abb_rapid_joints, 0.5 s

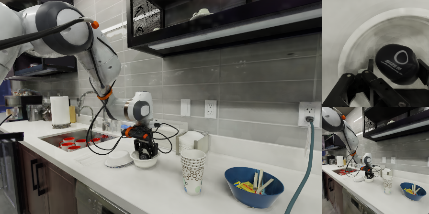R joints 6 27 8 -110 -6 138 12, 621 148 24, 5 1 -100, -11 99 0, 66. Camera 103 -424 372, 74 67 -10, 67 -74 -1
MoveAbsJ [5.9,26.8,8.0,-109.8,-5.6,138.4,11.8], vmax, fine, tool0;
g_MoveTo 66.5;

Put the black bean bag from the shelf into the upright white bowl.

MoveAbsJ [5.5,22.5,8.5,-109.0,-4.7,133.4,11.1], vmax, fine, tool0;
g_MoveTo 76.1;
